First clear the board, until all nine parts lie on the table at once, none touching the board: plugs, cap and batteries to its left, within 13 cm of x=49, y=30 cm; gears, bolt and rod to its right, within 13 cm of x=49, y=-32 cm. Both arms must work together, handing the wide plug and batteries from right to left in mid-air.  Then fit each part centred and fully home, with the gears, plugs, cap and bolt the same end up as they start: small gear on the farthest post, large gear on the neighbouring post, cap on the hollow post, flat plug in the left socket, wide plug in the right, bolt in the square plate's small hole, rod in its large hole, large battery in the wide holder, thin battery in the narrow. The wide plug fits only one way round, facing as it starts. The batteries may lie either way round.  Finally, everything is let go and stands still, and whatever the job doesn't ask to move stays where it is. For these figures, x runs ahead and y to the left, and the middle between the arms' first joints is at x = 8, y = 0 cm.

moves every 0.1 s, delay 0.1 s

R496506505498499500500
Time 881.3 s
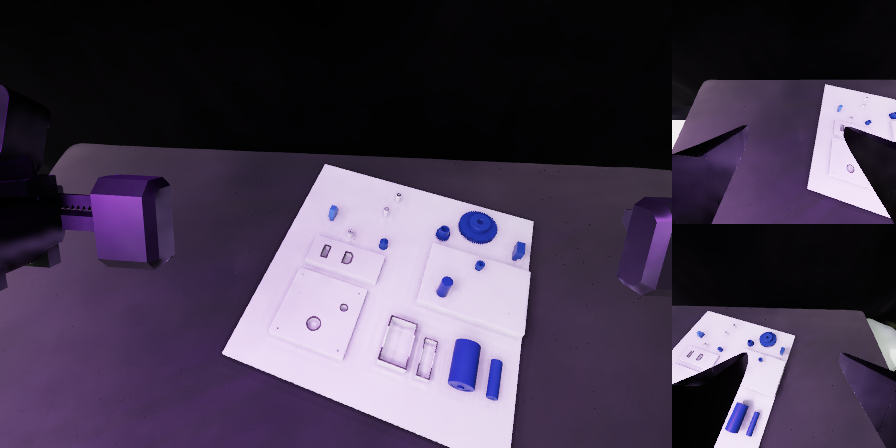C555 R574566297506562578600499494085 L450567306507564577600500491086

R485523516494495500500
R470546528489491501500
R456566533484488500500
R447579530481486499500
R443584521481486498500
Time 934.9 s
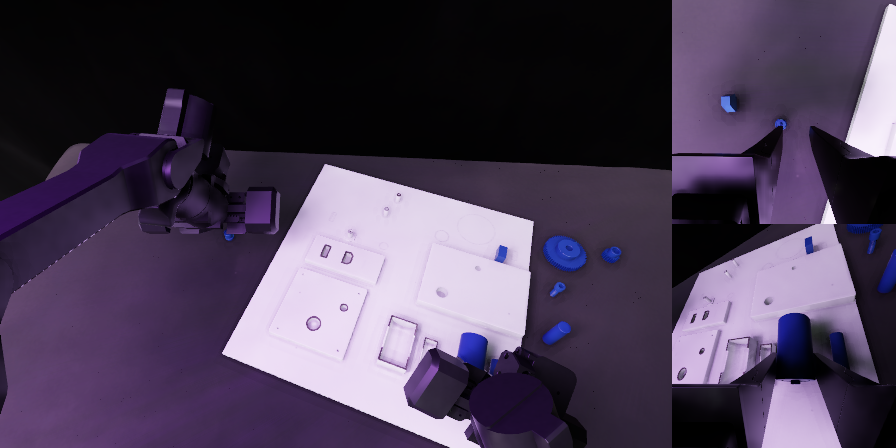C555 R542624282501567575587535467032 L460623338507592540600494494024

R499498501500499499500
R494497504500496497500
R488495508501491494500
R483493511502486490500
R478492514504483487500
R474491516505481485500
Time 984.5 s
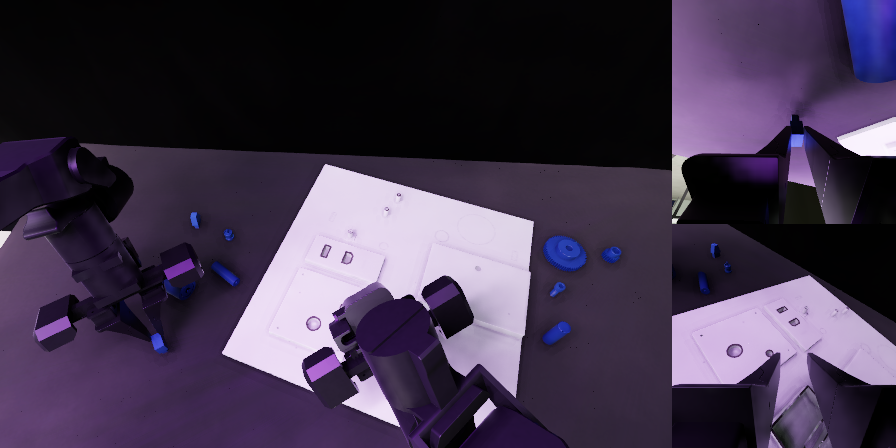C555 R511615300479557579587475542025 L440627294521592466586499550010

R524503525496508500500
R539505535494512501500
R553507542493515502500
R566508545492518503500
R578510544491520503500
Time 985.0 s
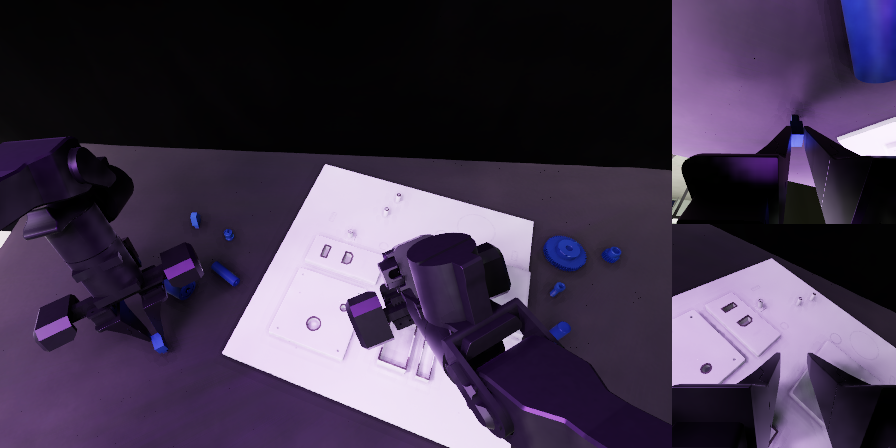C555 R529617315492564577594479527025 L440627294521592466586499550010

R588510540490522505500
R596511532490522506500
R599511523491522507500
R598511514492521507500
R593511505494520508500
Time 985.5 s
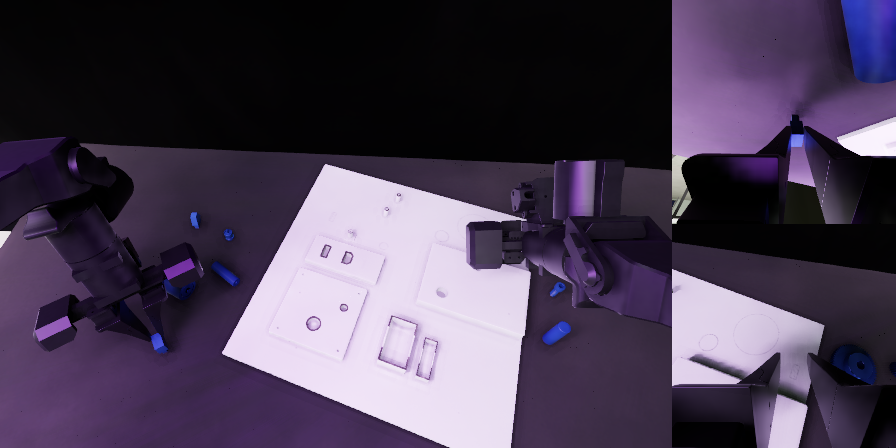C555 R576623330513576564599490492025 L440627294521592466586499550010

R583510498495518508500
R569509494496515507500
R551506493497511505500
R530504494498507503500
R512501498
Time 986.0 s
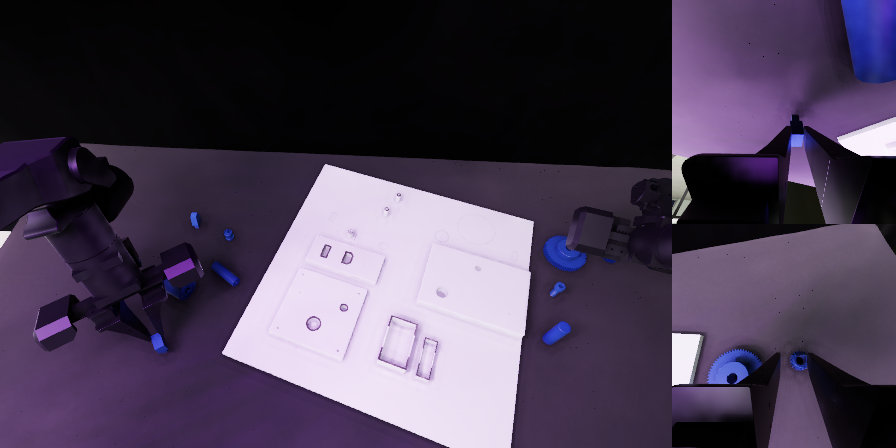C555 R611627328520582554594499466025 L440627294521592466586499550010

hold
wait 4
L500501500
L500503500
L501504500
L500504500
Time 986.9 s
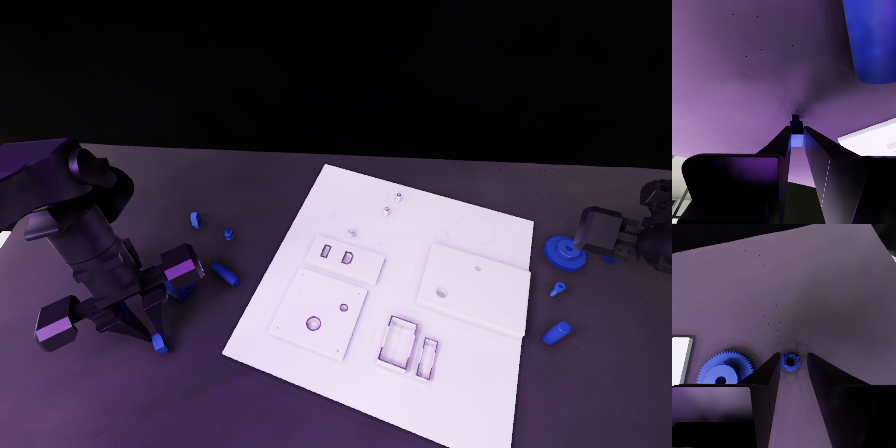C555 R612627327520582553593500464025 L440628294521592466586499550010

L500505499
L500505500
L500504500
L500502501
hold
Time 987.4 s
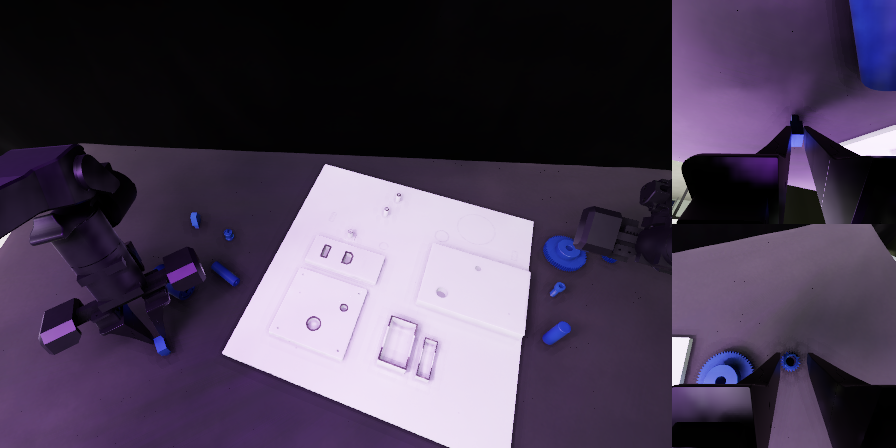C555 R612627327520582553593500464025 L440629294521592466586499550010

hold
hold
L500501500500500500513
L500500500500500500513
L500500499500500500507
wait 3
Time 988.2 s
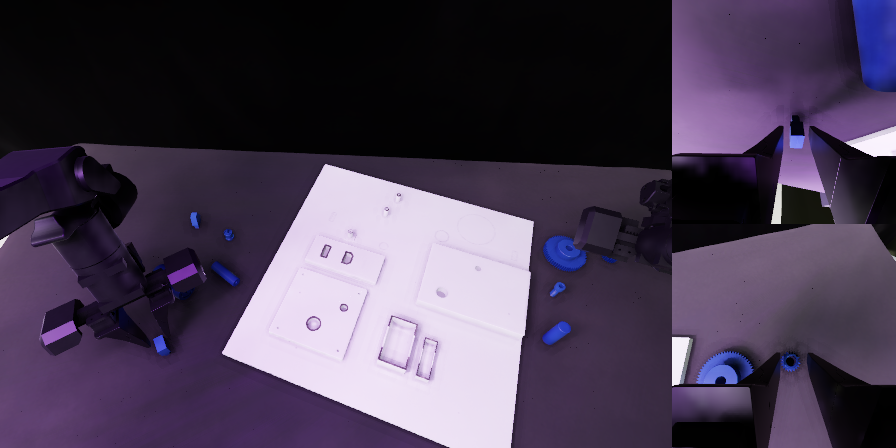C555 R612627327520582553593500464025 L440630294521592466586499550023

hold
L500492500
L500485500
L505476510506506500500
L511472518510513500500
L515469523513516500500
L515469522513516500500
